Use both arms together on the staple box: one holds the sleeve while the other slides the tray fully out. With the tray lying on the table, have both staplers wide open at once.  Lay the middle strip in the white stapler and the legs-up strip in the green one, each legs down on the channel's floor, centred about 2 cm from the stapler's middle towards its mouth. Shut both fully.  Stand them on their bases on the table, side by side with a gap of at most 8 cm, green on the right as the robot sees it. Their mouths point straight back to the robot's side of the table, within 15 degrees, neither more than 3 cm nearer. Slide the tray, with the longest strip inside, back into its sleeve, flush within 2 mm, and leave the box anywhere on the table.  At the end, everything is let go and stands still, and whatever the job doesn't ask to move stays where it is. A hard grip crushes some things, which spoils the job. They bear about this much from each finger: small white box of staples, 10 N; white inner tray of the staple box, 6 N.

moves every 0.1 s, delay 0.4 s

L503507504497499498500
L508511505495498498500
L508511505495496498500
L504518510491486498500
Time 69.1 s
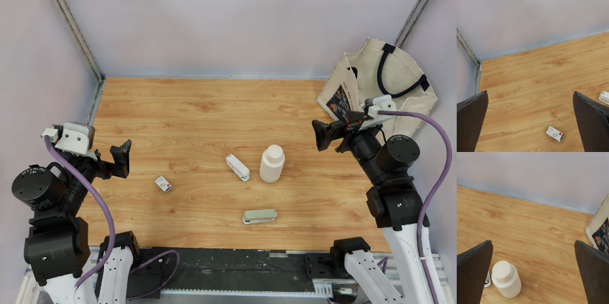C560 R561649359466500594594504534092 L434637337518504598597514482091

L487521518490472498500
L491530523486468497500
L500536523483468496500
L500533521485470496500
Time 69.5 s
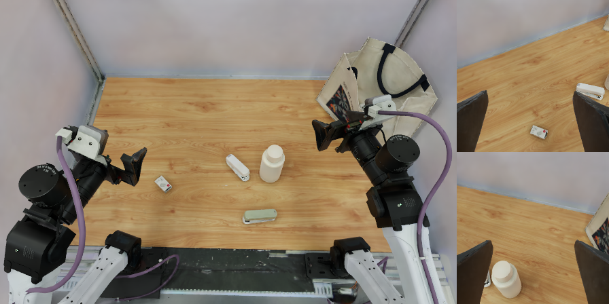C560 R561649359466500594594504534092 L445640336536507593592513463091

L500532519486473494500
L507529514487478492500
L509525511488483491500
L514527511487484491500
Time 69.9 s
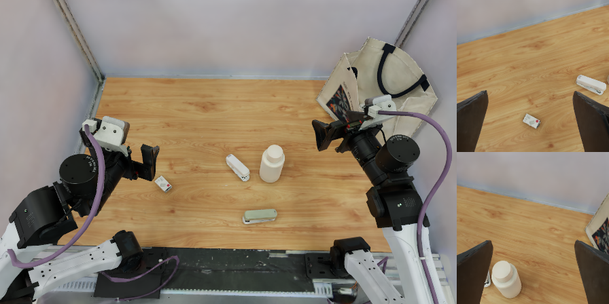C560 R561649359466500594594504534092 L449650342518523596598509480091

L517526511487485491500
L514520510489486490500
L517519511489486489474
L519520511488486488474
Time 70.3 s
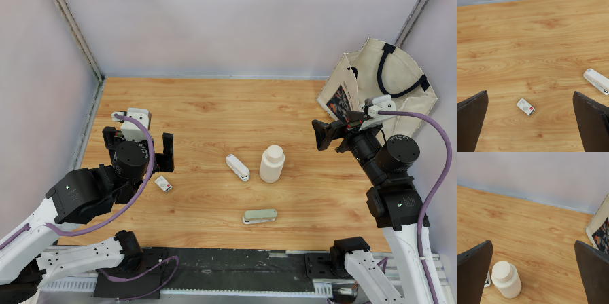C560 R561649359466500594594504534092 L454661347503538592600505494091

L519518509488488489482
L521519509488487488500
L522521509487487488500
L520518509488488489500
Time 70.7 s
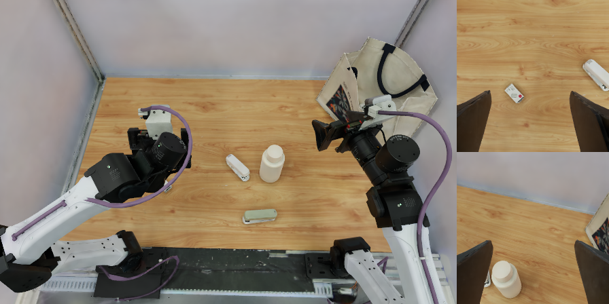C560 R561649359466500594594504534092 L461672351493552585600503506066

L522521510487488490500
L523522510486488490500
L522519509488488490500
L523521510487488491500
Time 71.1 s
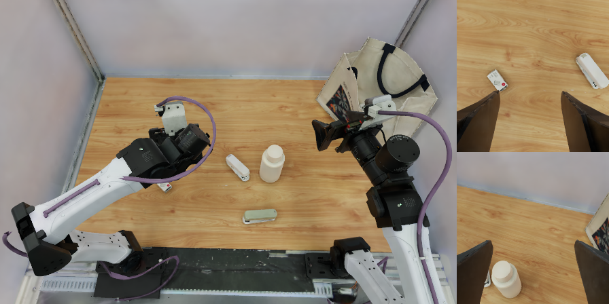C560 R561649359466500594594504534092 L468681355488564576599499517066

L523522509486487491500
L522518509487488491500
L523521510486488491500
L523523509485488492500
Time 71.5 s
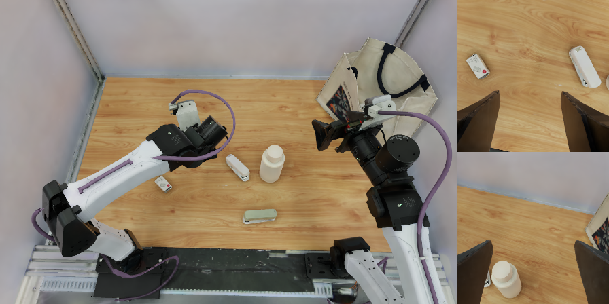C560 R561649359466500594594504534092 L475691358485575565596497527066

L522519509487489492500
L523522509486488493500
L523523508485488493500
L522518508486488493500
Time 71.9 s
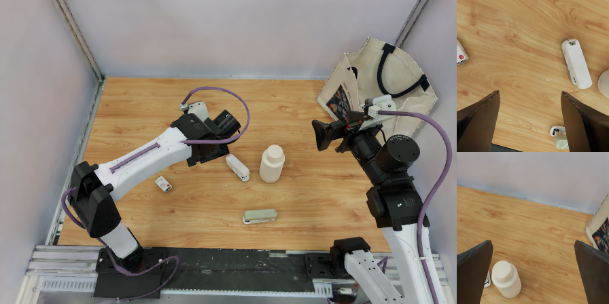C560 R561649359466500594594504534092 L483700362484584551593496537066

L522521508485488493500
L520521506484488494500
L520518506485489494500
L513512503489491496500
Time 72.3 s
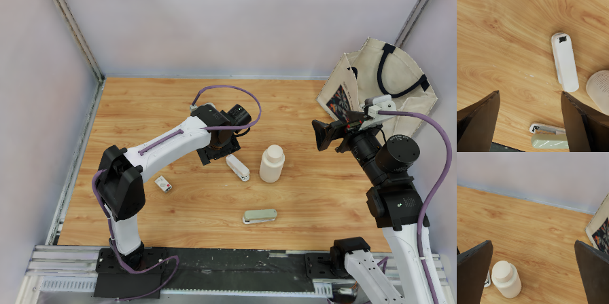C560 R561649359466500594594504534092 L491710366484591537589497546066

L509508500490492496500
L507503500491493497500
L508502503492493497500
L506505503493493498500
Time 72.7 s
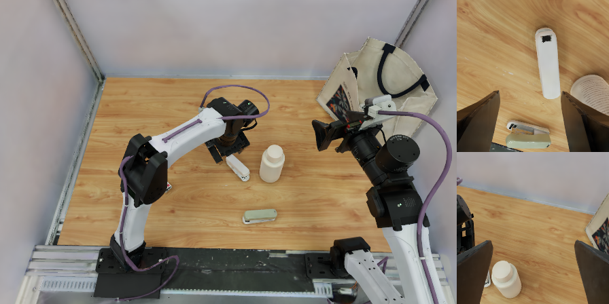C560 R561649359466500594594504534092 L499719369487596524584498554066

L503505500493494499500
L502502499494495499500
L502499501495495499500
L501499501495495499500
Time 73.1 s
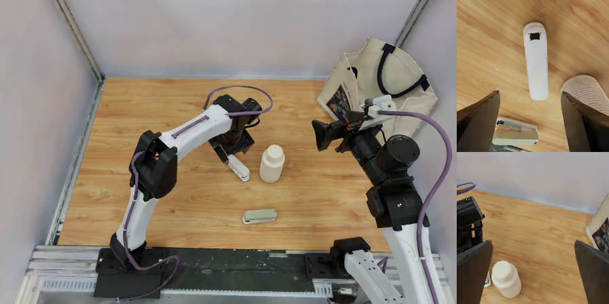C560 R561649359466500594594504534092 L502722370489598517581499558066

L501500501495495500500
L499499500495496500500
L498497499496496500500
L496495498497497501500
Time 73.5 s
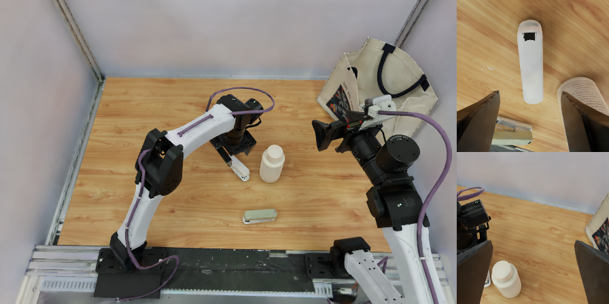C560 R561649359466500594594504534092 L504724371490599513580500560066

L495493499498497501500
L495494499498497501500
L495494499498497501500
L495496499
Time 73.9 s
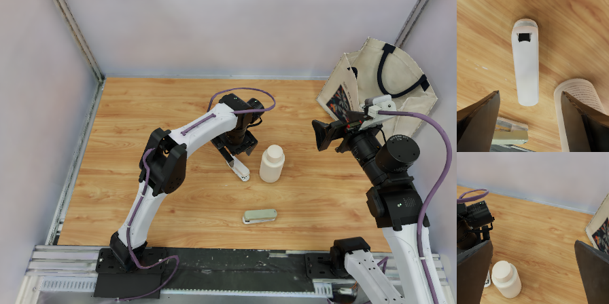C560 R561649359466500594594504534092 L505726371491599510579502561066

L496497499
L498499499
hold
hold
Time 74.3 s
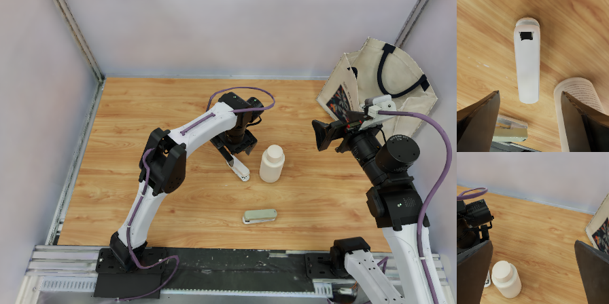C560 R561649359466500594594504534092 L505725371490599509578502562066

hold
hold
L499514503
L497525505
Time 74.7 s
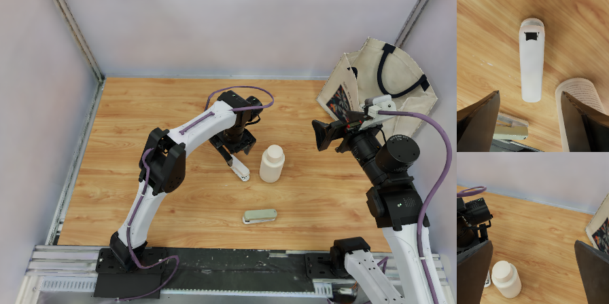C560 R561649359466500594594504534092 L504724371489599507577504564066

L497526505
L497530503
L500527503
L501527501
L501520501
L501518501
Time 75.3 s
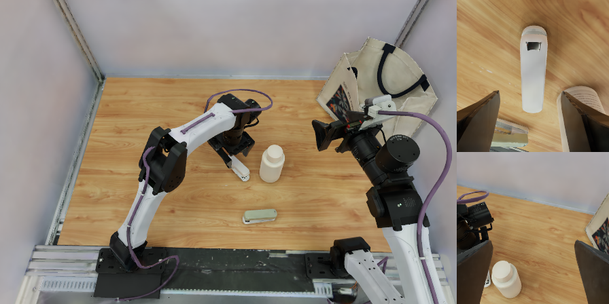C560 R561649359466500594594504534092 L503730371489599506576505564066

L500517500
L499518499
L498518499
L498518498
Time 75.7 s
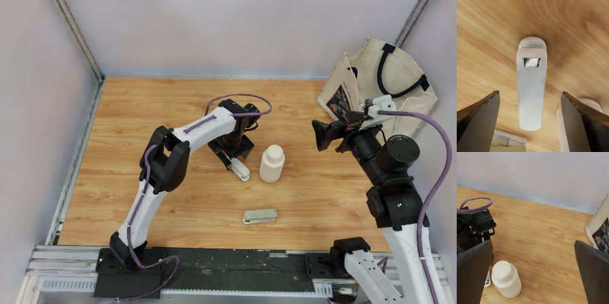C560 R561649359466500594594504534092 L503735372489599507576504565066

L498517498
L498516498
L498513498
L498511498
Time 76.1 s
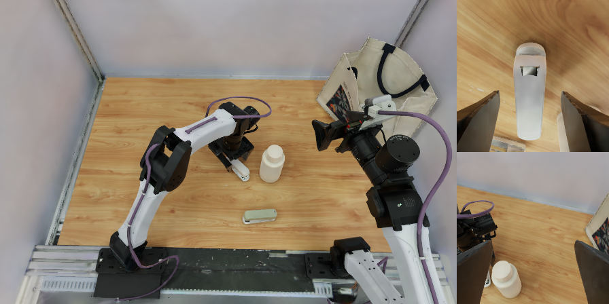C560 R561649359466500594594504534092 L503737372489599507576503565066

L498509498
L497508497
L497508497
L497507497
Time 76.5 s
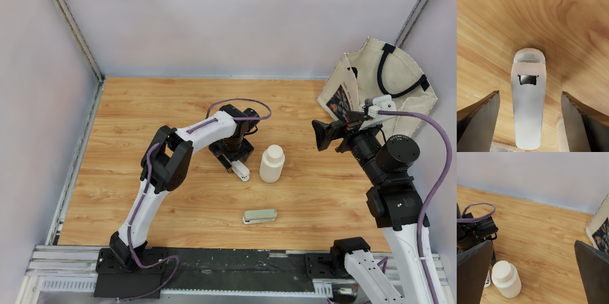C560 R561649359466500594594504534092 L503740372490599508576503565066

L498506498
L498503499
L499502499
hold
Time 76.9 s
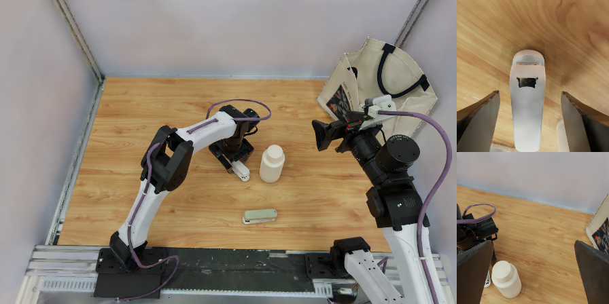C560 R561649359466500594594504534092 L503741372489599507576503564066

hold
hold
hold
L500499500500501500460
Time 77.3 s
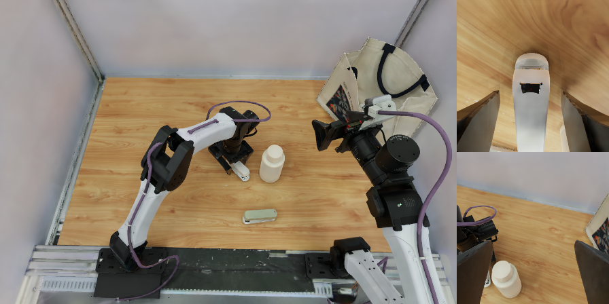C560 R561649359466500594594504534092 L503742371489599507577504564066

L500499501500501500460
L500499501501500500468
L500499501501500500493
L501499501501500500493
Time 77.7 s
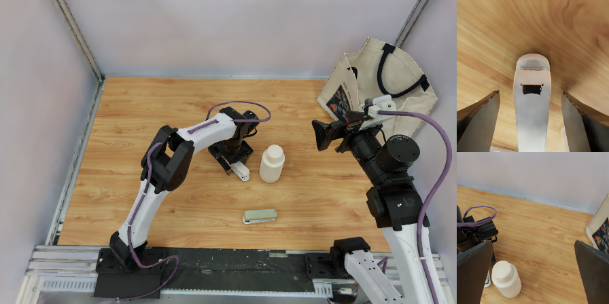C560 R561649359466500594594504534092 L503742371489599507577504563055

L500499500500500500494
L496487500500503500490
L493476501500506500490
L486475503501513500504
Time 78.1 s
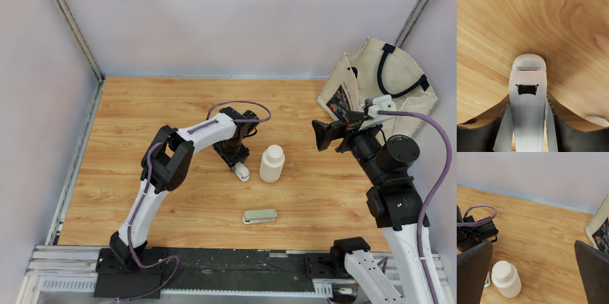C560 R561649359466500594594504534092 L503742372489599507578504563030

L480474504501519499500
L478475506502524498500
L476476506503526497500
L478478507503528496500
L480481507503529495500
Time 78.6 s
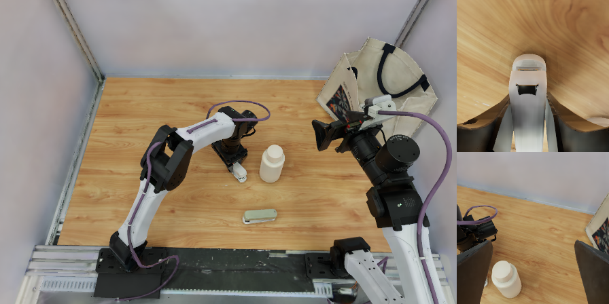C560 R561649359466500594594504534092 L500742372488599506583507556029

L481482507504529495500
L482482508504529495500
L484485508504528495500
L488487509505525495500
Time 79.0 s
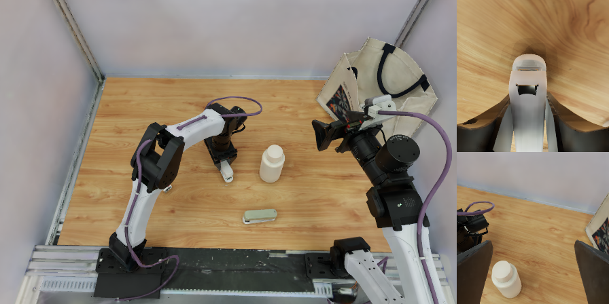C560 R561649359466500594594504534092 L490740372489599506593509535029

L490489508505521495500
L496492507504515495500
L502492507505510495500
L505492508505506495500
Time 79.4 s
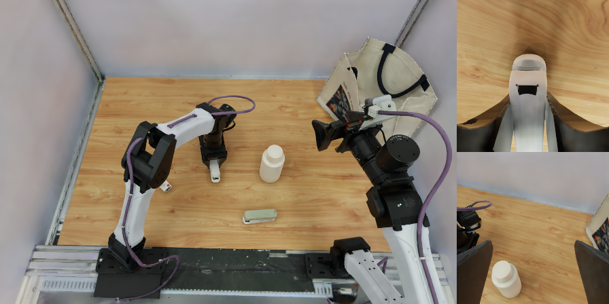C560 R561649359466500594594504534092 L483740373492599507599507512029

L506495506505504496490
L506497506504502496490
L506499506504502496504
L506499506504501496500
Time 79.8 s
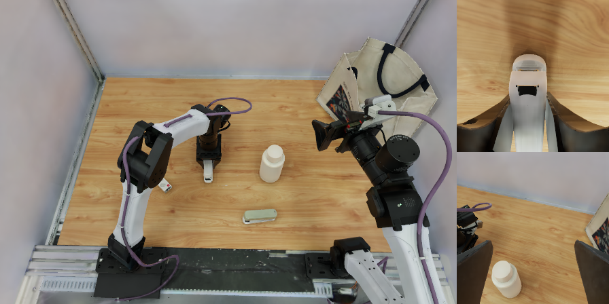C560 R561649359466500594594504534092 L481742373493599508600507501030

L506498506504501496500
L506498506503501496490
L507498505503501496490
L507498505503501496504
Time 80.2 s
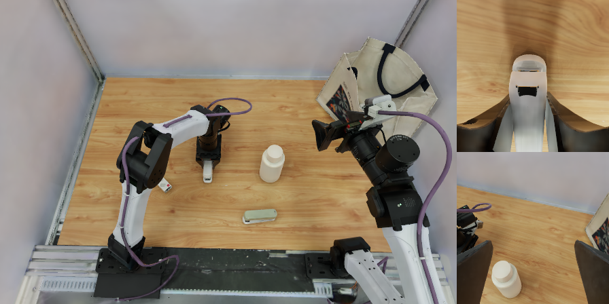C560 R561649359466500594594504534092 L480742373494599509600506499030

L506498506504500497500
L506498506503500497500
L506498506503500497490
L506498505503500497539
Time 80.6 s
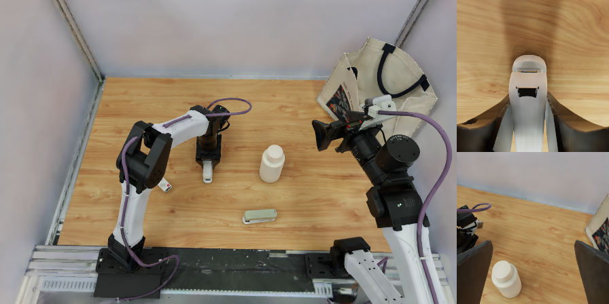C560 R561649359466500594594504534092 L481742373494599509600506498030

L505498505503500497540
L503497503502500498532
L500495499
L498495496
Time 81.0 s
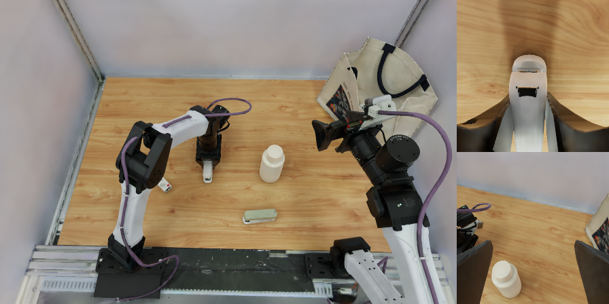C560 R561649359466500594594504534092 L481742374496599510600505498036

L497495496
L497495496
L498492495506500501500
L499490495514500501500
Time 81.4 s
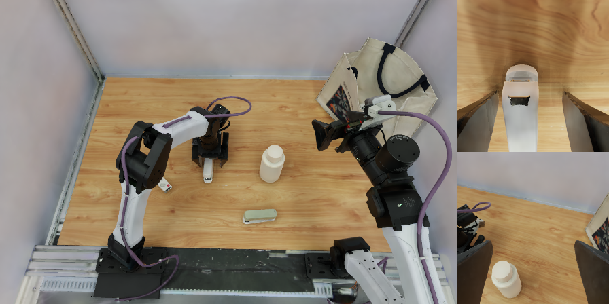C560 R561649359466500594594504534092 L483743376498599513600502498069

L501489496521499500500
L504489503527499500500
L508490510530499499500
L507492513531498500500
L506491515531497500500
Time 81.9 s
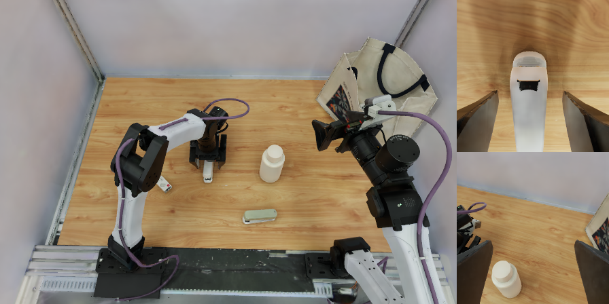C560 R561649359466500594594504534092 L480741371498598518600503498069

L506489515532496499500
L506487516533496498500
L505486516533496498500
L506484516533496498500
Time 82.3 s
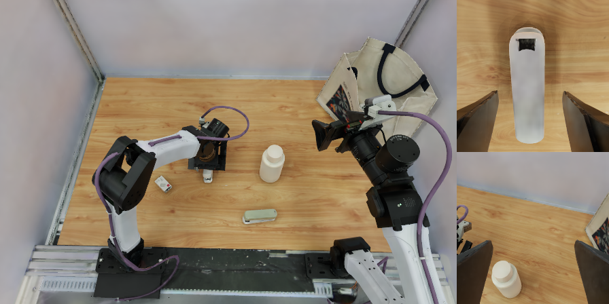C560 R561649359466500594594504534092 L481738369499592540600503496069

L507482516534496498500
L506481515534496498500
L506479514534496497500
L505481515527496497500
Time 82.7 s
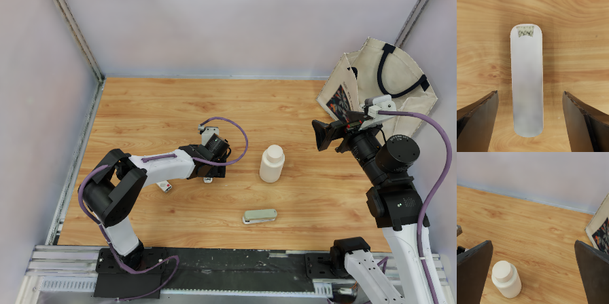C560 R561649359466500594594504534092 L481736367500581559600504496069

L504482516519495497500
L504484516513495498500
L502488512509496499500
L501492509507497500500
